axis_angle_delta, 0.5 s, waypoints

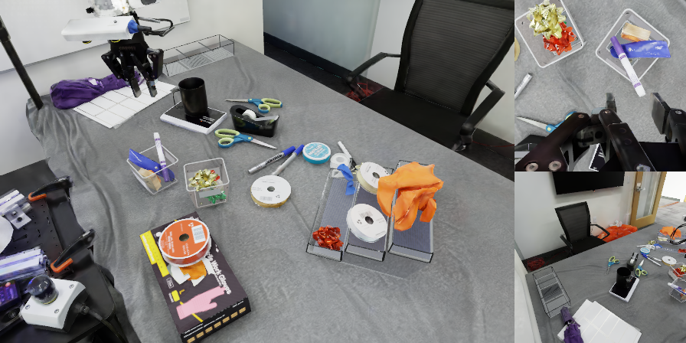R 434 15 257, 3 -9 -100, -65 76 -8, 38. Camera 234 -709 631, 42 61 -67, 80 -60 -4

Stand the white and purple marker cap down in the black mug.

position: 0.8 4.7 -11.3; rotation: 0.05 0.16 0.99 31.6; gripper: 3.8
